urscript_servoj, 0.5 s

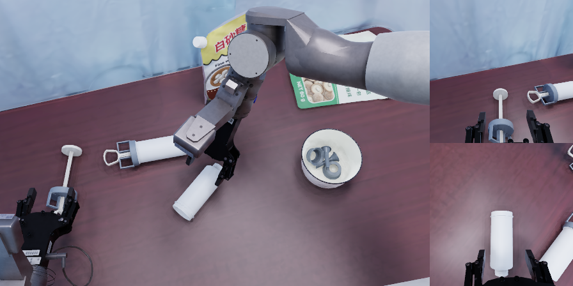R joints 90 16 -116 -65 42 -6 65, 408 21 89, -31 40 -86, 79 61 0, 60. L joints 37 34 -9 -119 -30 8 -6, 420 295 110, 93 -25 -27, -26 -97 0, 60. Camera 105 85 846, 42 -11 -90, -26 -97 0
servoj([1.5690, 0.2812, -2.0200, -1.1398, 0.7406, -0.1041, 1.1357]) # right
rq_move(39) # right
servoj([0.6424, 0.5930, -0.1497, -2.0735, -0.5171, 0.1381, -0.0988]) # left
rq_move(37) # left

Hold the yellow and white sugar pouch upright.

servoj([1.5866, 0.3314, -2.0149, -1.1522, 0.7430, -0.1196, 1.1404]) # right
rq_move(38) # right
servoj([0.6259, 0.6115, -0.1176, -2.0839, -0.4730, 0.1394, -0.0904]) # left
rq_move(103) # left
